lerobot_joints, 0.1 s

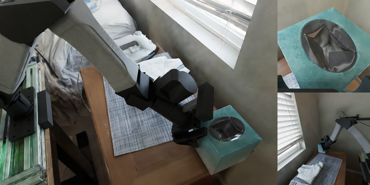R joints -29 135 72 21 8 6, 447 -268 46, 58 -47 -66, -63 -78 1, 51. Camera 253 -466 551, 17 65 -74, 91 -38 -13
{"j1.pos": -29.0, "j2.pos": 135.3, "j3.pos": 71.9, "j4.pos": 21.3, "j5.pos": 7.8, "j6.pos": 6.4, "grip.pos": 69}

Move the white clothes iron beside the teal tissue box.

{"j1.pos": -28.8, "j2.pos": 134.7, "j3.pos": 71.1, "j4.pos": 21.4, "j5.pos": 7.6, "j6.pos": 6.3, "grip.pos": 68}
